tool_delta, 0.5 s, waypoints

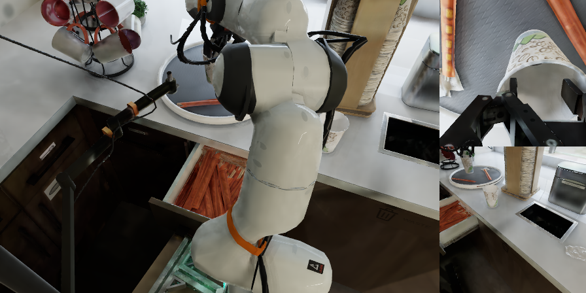R -26 689 940, -21 97 14, -56 0 -83, 54. Camera 855, -1 78 63, 100 1 0

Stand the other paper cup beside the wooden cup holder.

R581516479506497506501
